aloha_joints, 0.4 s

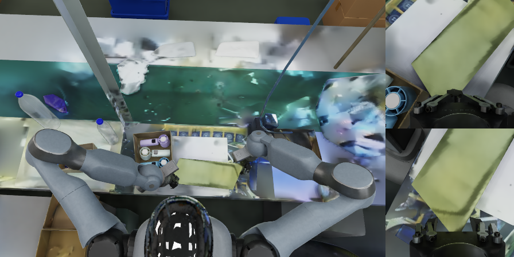R joints -130 -34 74 108 19 -13 -54, 371 -244 46, -6 11 -99, 90 44 0, 61. L joints 131 51 -71 -134 -114 21 -34, 301 47 60, 21 -30 -93, -82 -58 0, 0. Camera 17 -21 1267, 42 1 -91, 4 -100 1
[2.280, 0.893, -1.247, -2.330, -1.981, 0.369, -0.586, 0.00, -2.268, -0.590, 1.284, 1.891, 0.331, -0.226, -0.936, 0.59]

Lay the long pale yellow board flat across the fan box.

[2.278, 0.893, -1.247, -2.332, -1.981, 0.370, -0.586, 0.00, -2.266, -0.589, 1.288, 1.891, 0.332, -0.226, -0.937, 0.20]
